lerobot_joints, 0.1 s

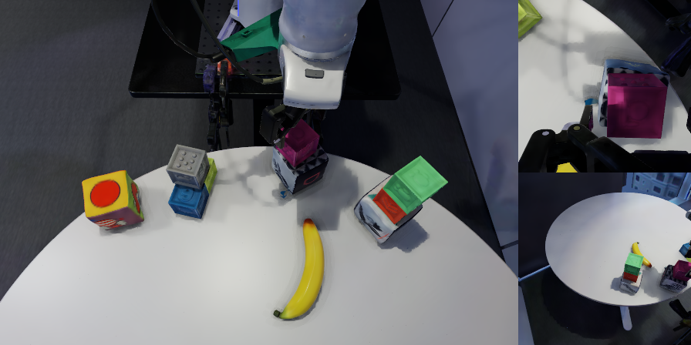R joints 3 -2 4 -164 1 161 -32, 351 43 139, -1 0 -100, -63 78 1, 88. Camera 673 -19 615, -45 -1 -89, -2 100 0
{"j1.pos": 3.4, "j2.pos": -2.3, "j3.pos": 3.6, "j4.pos": -164.3, "j5.pos": 1.2, "j6.pos": 161.2, "j7.pos": -32.1, "grip.pos": 100}

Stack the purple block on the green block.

{"j1.pos": 3.3, "j2.pos": 2.1, "j3.pos": 3.3, "j4.pos": -164.0, "j5.pos": -0.1, "j6.pos": 166.2, "j7.pos": -31.2, "grip.pos": 100}
